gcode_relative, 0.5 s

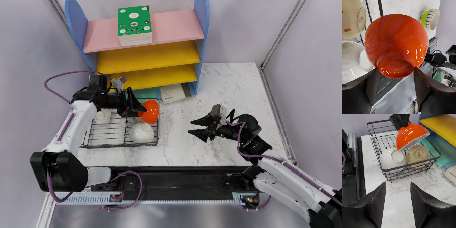R 182 -53 242, 28 96 -2, 96 -29 -1, 39. L 271 172 220, 31 -72 -61, -6 -66 75, 55. Camera -109 14 859, 50 3 -87, 0 -100 -3

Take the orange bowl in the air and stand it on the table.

T1 G91 G1 X-0.1 Y-0.2 Z-0.6 A0.0 B0.0 C0.0 S39.5
T2 G91 G1 X-0.5 Y-50.7 Z-8.4 A-16.3 B3.5 C-5.7 S40.1
